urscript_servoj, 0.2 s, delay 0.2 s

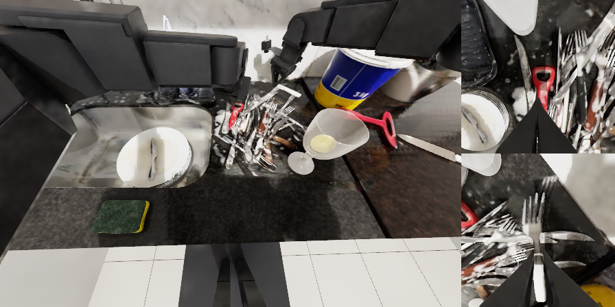R joints -94 26 110 -62 -100 11 68, 702 -162 59, 9 10 -99, 71 -71 0, 14. L joints 85 -14 -94 96 96 69 -60, 598 9 50, 29 -6 -95, -23 -97 -1, 0. Torso joints 80. Base. Camera 215 25 357, 50 -2 -87, -1 -100 1
servoj([-1.6454, 0.4514, 1.9184, -1.0797, -1.7380, 0.1915, 1.1899]) # right
rq_move(220) # right
servoj([1.4770, -0.2475, -1.6445, 1.6841, 1.6693, 1.2049, -1.0523]) # left
rq_move(255) # left
set_torso([0.080])
set_base([0.000, 0.000, 0.0000])

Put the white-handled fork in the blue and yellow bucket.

servoj([-1.6537, 0.4514, 1.9088, -1.0888, -1.7364, 0.1906, 1.1899]) # right
rq_move(232) # right
servoj([1.4780, -0.2499, -1.6343, 1.6959, 1.6693, 1.2070, -1.0523]) # left
